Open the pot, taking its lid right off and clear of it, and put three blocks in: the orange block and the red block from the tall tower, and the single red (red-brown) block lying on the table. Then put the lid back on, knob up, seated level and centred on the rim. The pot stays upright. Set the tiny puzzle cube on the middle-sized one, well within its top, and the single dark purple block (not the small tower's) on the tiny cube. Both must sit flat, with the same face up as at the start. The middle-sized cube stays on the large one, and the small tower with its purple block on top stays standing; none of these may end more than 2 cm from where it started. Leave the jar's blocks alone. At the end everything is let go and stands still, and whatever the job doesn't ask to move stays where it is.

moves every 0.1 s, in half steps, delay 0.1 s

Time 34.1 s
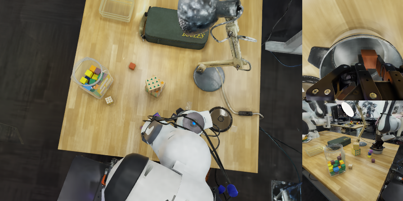C579 R535771275505600508416500554025e505610225

hold
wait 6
R500496500498500501514
R500496500498500501508
R500496500498500501508
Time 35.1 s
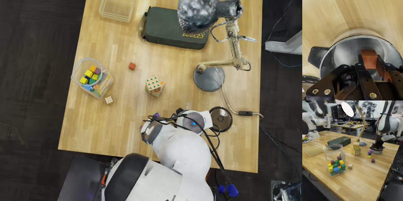C579 R535771275505600508416500554032e505610225

R499496498
R499496498
R499496498
R493480488
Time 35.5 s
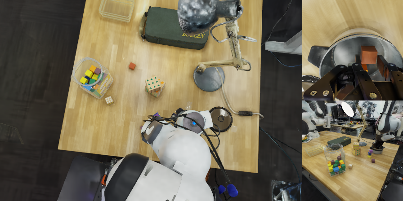C579 R535771275505600508416500554033e504609224

R489462479495500503500
R489428479
R488402477
R474388498498492501500
